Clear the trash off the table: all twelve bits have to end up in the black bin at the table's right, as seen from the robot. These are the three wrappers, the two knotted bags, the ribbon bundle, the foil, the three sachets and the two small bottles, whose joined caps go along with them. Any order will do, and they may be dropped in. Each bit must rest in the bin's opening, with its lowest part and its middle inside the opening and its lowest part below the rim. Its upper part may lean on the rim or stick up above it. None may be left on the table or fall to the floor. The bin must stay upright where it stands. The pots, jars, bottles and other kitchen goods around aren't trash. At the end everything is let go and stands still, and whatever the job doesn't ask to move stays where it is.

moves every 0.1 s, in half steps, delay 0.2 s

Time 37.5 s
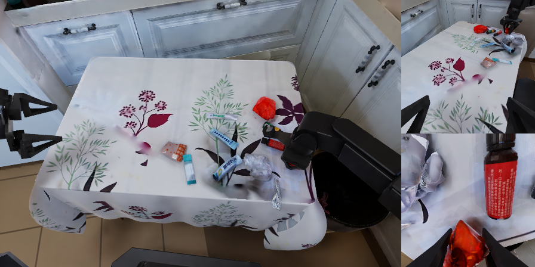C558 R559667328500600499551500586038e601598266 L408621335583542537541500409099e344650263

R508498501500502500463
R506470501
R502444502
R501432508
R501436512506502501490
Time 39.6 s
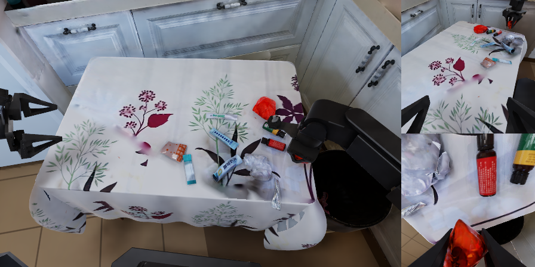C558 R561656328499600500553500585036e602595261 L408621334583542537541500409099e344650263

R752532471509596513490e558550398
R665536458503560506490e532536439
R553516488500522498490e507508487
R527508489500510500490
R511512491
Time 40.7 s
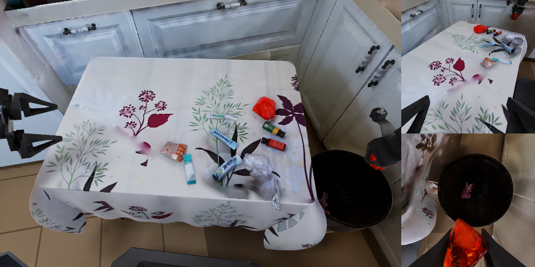C558 R612659326497599514597499525036e612603241 L408621335583542537541500409099e344650263

hold
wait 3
R500500500498500500540
R500496500500498500540
R498496502500498500540
R498496502500500500539e504510500
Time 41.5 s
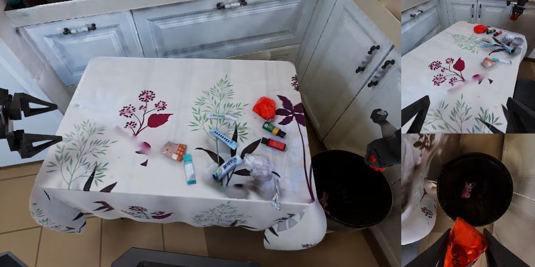C558 R612660326497599514597499525051e612603241 L408621335583542537541500409099e344650263

R500498502500500500524e504510500
R496500502500500502511
hold
hold
hold
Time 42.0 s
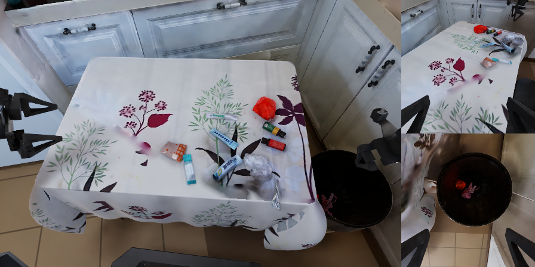C558 R613659326498599514597498525099e613604241 L408621335583542537541500409099e344650263

hold
R477492512502498500500e497494508
R415474535502488502500e485478532
R327460553500474502500e467456566
R244452553496458496500e444436596
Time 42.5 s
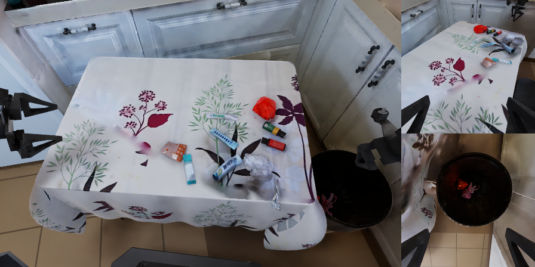C558 R611659326497599514597499523099e611603243 L408621335583542537541500409099e344650263

R206462519491450493500e429430604
R220484474487452491500e422434597
R262504437483456490500e422444581
R323510426485464488500e432456561
R395508443491474491500e456472537
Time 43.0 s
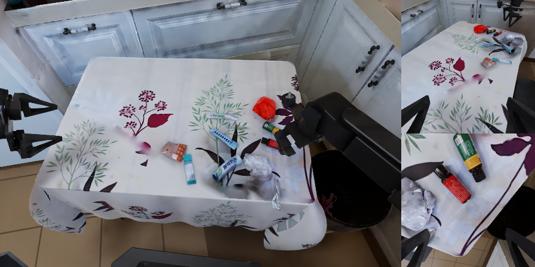C558 R553651332496600506588501547099e598590262 L408621335583542537541500409099e344650263

R457504468496486496500e481488512
R491498489
R495496494
R495496494
R495498494
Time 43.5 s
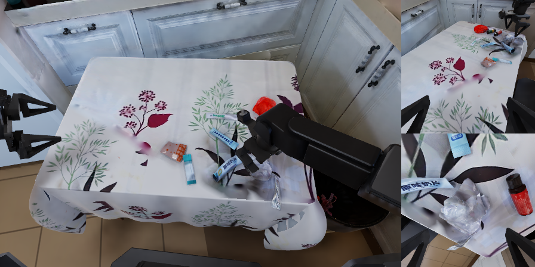C558 R535653324500600500581500558099e590585271 L408621334583542538541500409099e344650263

R496498496
R498498498
R498496498
R498496500
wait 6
R500522500
R500546500
R503564494
R505578489494500497500
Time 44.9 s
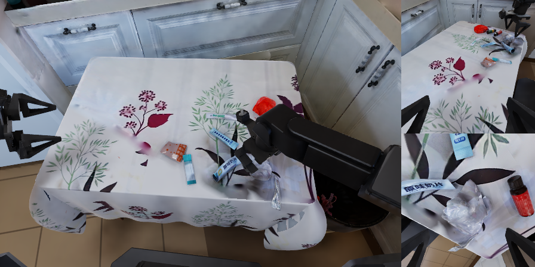C558 R534653324499600502581500559099e590586271 L408621334583542538541500409099e344650263

R505562489494500497500
R505544489494498499500
R503530494
R505530493
R505524493496500496460
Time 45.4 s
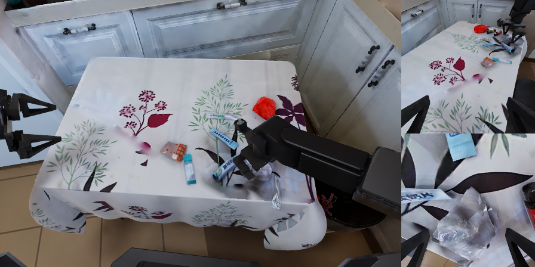C558 R533663324499600502581500559099e590589274 L408621334583542538541500409099e344650263

R505520493496500496460
R503518494496500498460e505514506
R503518494496500498460e505514506
R503522492496500500460
R503522492494500499460
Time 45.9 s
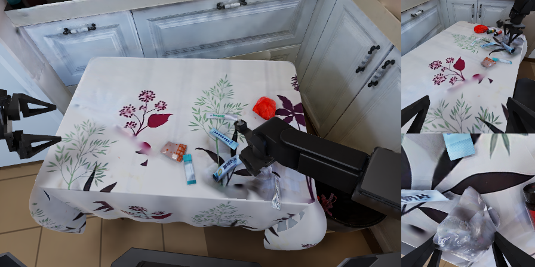C558 R534664324500600502581499559059e590590274 L408621334583542538541500409099e344650263

R503520492494500499460
R503518492496500498460
R505480491
R505440491
R502422500
R501418512506502501460
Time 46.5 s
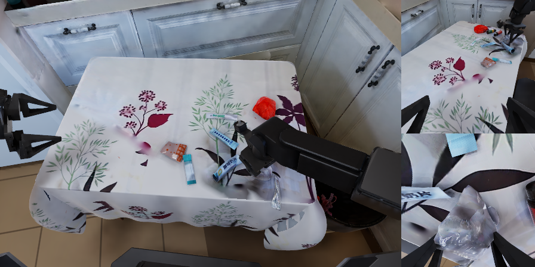C558 R534663322501600499580500559054e590590274 L408621334583542537541500409099e344650263

R503454512502504502460
R501478512504502504460
R503492508502502502460
R503492506e498492496
R503492506
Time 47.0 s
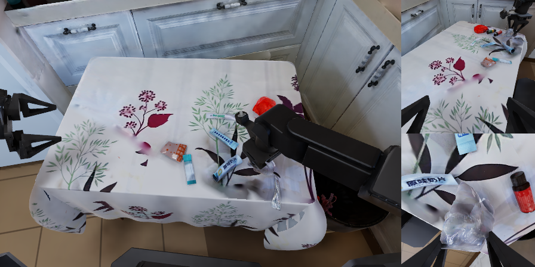C558 R534652322501600499580500560048e590585270 L408621334583542537541500409099e344650263

R505492506
R504498504
R502500504
hold
hold
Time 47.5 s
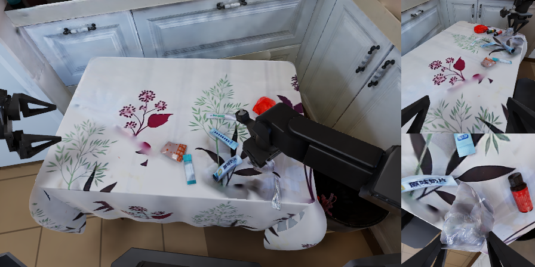C558 R534651323500600500581500559048e590585270 L408621334583542537541500409099e344650263

hold
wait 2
R530498515500516500490e509504493
R610500549504556502490e535520472
R720508570506606503490e565540443
R815524548505640506490e588560417
